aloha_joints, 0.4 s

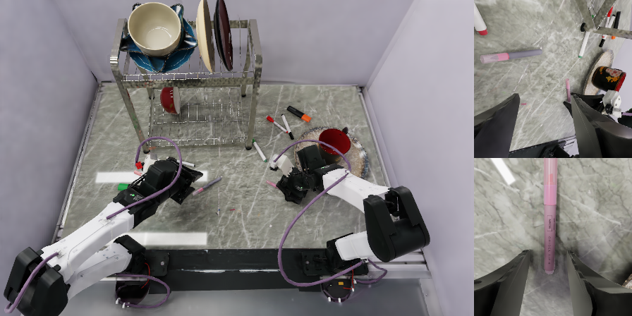R joints 17 81 35 -22 -20 -37, 236 -189 18, 25 44 -86, 86 -50 0, 45. L joints -35 52 28 -17 -7 -83, 230 131 120, 69 -32 -65, 48 -47 74, 61. Camera -172 20 956, 50 -3 -87, -1 -100 2
[-0.611, 0.916, 0.490, -0.298, -0.129, -1.449, 0.69, 0.305, 1.407, 0.608, -0.378, -0.343, -0.639, 0.51]

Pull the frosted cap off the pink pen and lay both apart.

[-0.611, 0.916, 0.490, -0.298, -0.129, -1.449, 0.68, 0.303, 1.418, 0.597, -0.361, -0.333, -0.621, 0.50]
